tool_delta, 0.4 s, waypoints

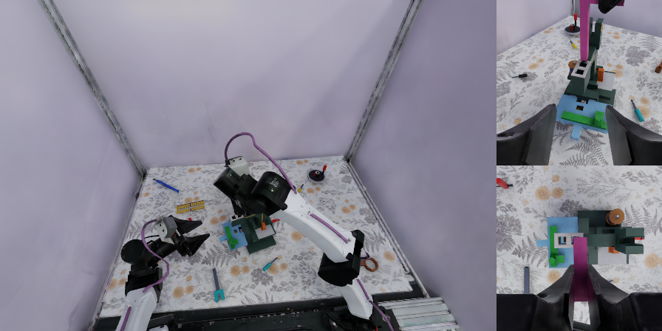R -33 581 394, -22 71 67, 94 -3 34, 12. L -162 642 340, 81 -7 58, 59 -1 -81, 51. Camera 879, -1 72 70, 100 2 0

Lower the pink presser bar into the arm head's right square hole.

R498497500501500501488 L500500500500500500501
